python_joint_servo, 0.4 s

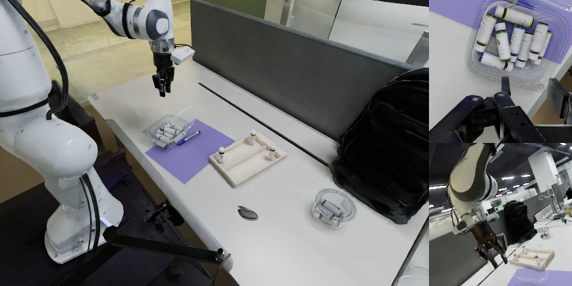R joints 20 7 9 -126 2 124 -92, 437 253 233, -13 -6 -99, -86 -50 15, 38. Camera 43 -510 753, 47 54 -70, 75 -66 0
arm.servo_j([0.355, 0.120, 0.164, -2.196, 0.028, 2.170, -1.612])
arm.gripper.move(0.038)

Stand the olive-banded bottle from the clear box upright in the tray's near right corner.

arm.servo_j([0.381, 0.303, 0.184, -2.314, -0.079, 2.500, -1.723])
